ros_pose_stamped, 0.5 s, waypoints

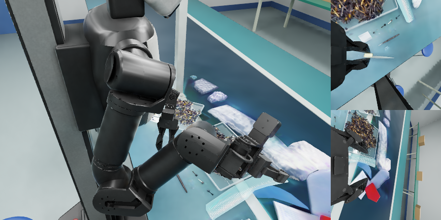R 372 -335 225, 77 21 -60, 27 -96 1, 92. L 130 -20 26, -30 -38 -87, -87 48 8, 18. Camera -92 -696 812, 25 75 -61, 95 -32 0
right_pose: {position: {x: 0.3720, y: -0.3348, z: 0.2254}, orientation: {x: -0.885, y: -0.126, z: -0.444, w: 0.057}}
right_gripper: {position: 0.0924}
left_pose: {position: {x: 0.1301, y: -0.0204, z: 0.0258}, orientation: {x: 0.501, y: -0.829, z: 0.091, w: 0.233}}
left_gripper: {position: 0.0181}

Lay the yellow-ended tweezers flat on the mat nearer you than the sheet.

left_pose: {position: {x: 0.1342, y: -0.0184, z: 0.0158}, orientation: {x: 0.502, y: -0.829, z: 0.088, w: 0.230}}
left_gripper: {position: 0.0316}
